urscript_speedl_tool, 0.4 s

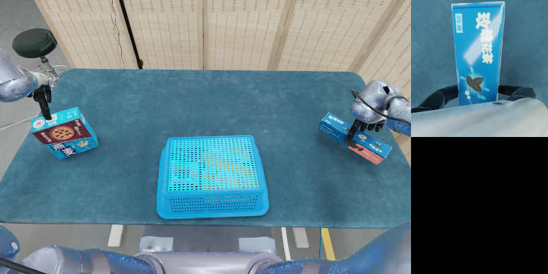R 491 623 445, -22 97 -12, 67 24 70, 48, tips -5 94 120, -17 134 142, -21 81 86, -34 82 69, -52 82 66. L -470 504 462, -1 99 -16, -42 14 90, 81, tips -5 77 134, 7 147 145, 16 75 90, 28 82 72, 46 81 66. Camera 704, 0 82 58, 100 0 0

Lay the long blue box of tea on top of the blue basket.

speedl(in_tool([-0.002, 0.002, -0.004, 0.00, 0.00, 0.00]), a=5) # right
rq_move(255) # right
set_thumb([0.000, 0.000, 0.000]) # right
set_index([0.000, 0.000, 0.000]) # right
set_middle([0.000, 0.000, 0.000]) # right
set_ring([0.000, 0.000, 0.000]) # right
set_little([0.000, 0.000, 0.000]) # right
speedl(in_tool([0.000, 0.000, 0.000, 0.00, 0.00, 0.00]), a=5) # left
rq_move(35) # left
set_thumb([0.000, 0.000, 0.000]) # left
set_index([0.000, 0.000, 0.000]) # left
set_middle([0.000, 0.000, 0.000]) # left
set_ring([0.000, 0.000, 0.000]) # left
set_little([0.000, 0.000, 0.000]) # left
